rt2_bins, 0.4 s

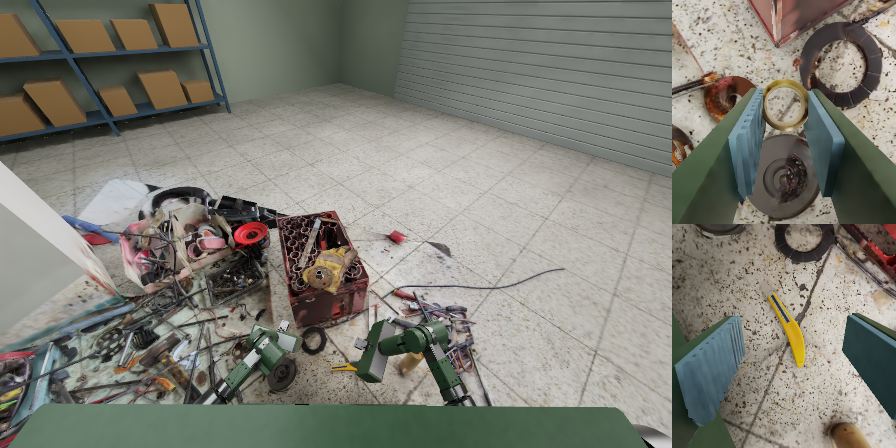R 392 -80 193, 18 38 -91, 91 -42 0, 60. L 468 172 120, 35 -11 -93, -28 -96 0, 23. Base. Camera 139 -1 1007, 73 0 -68, 0 -100 1

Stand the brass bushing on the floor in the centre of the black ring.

0 128 128 128 128 128 128 78 131 123 118 130 128 130 255 128 128 128
